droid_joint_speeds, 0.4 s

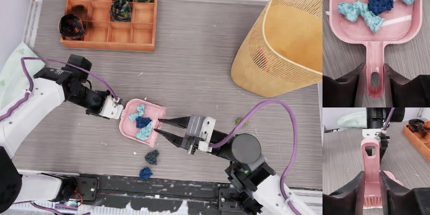R joints 40 67 29 39 -34 0, 210 6 230, 25 97 2, 97 -25 1, 22. L joints -10 100 62 -56 41 97, 267 172 50, -17 -65 -74, -97 25 0, 25. Camera 161 -1 751, 18 1 -98, 7 -100 0

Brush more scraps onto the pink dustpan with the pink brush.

[-0.02, -0.26, -0.09, -0.20, 0.03, -0.01, 1.00, 0.00, 0.00, 0.00, 0.00, 0.00, 0.00, 1.00]
